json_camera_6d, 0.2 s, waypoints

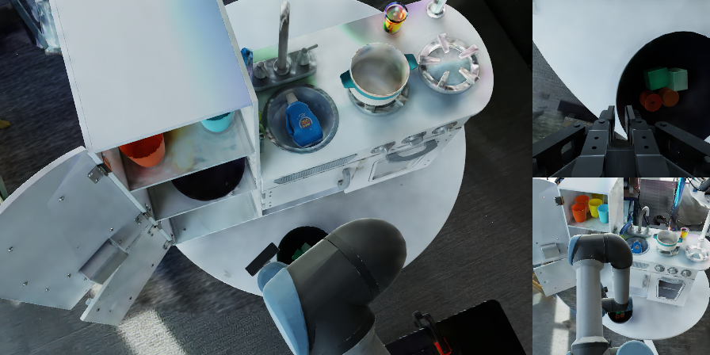R 54 265 1448, 13 17 98, 72 -70 3, 13. Camera 1119, 0 -29 -96
{"arm": {"position": [0.054, 0.265, 1.448], "rotation": [-0.685, -0.697, 0.213, 0.717, -0.696, 0.030], "gripper": 0.013}}

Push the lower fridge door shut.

{"arm": {"position": [0.052, 0.260, 1.434], "rotation": [-0.685, -0.697, 0.214, 0.717, -0.696, 0.030], "gripper": 0.000}}
